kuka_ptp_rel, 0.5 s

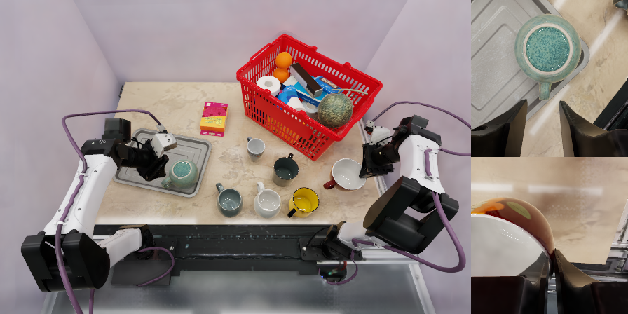R joints -32 83 65 -61 -13 -31, 225 -423 131, 25 9 -96, 0 -100 -9, 8. L joints 3 66 54 -56 31 53, 232 255 151, 32 -49 -81, -83 -56 1, 36. Camera -108 11 855, 48 0 -88, 0 -100 0

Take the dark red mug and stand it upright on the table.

R: PTP_REL {A1 -0.12, A2 1.43, A3 -2.89, A4 3.92, A5 0.34, A6 0.12}
R: GRIP(0.3)
L: PTP_REL {A1 -0.46, A2 1.63, A3 -0.85, A4 0.63, A5 -1.45, A6 1.97}
L: GRIP(35.6)
